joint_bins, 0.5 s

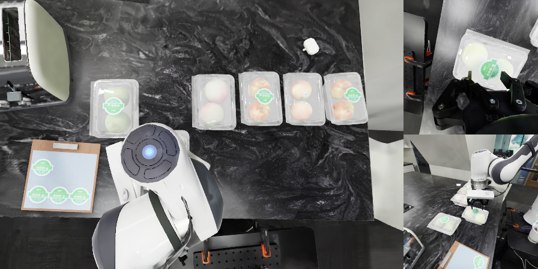R joints 20 4 3 -133 -1 134 99, 461 197 103, -5 -2 -100, 97 24 -5, 68. Camera 461 173 700, 12 -11 -99, -6 -99 11

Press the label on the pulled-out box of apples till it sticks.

127 130 129 126 127 124 87 198
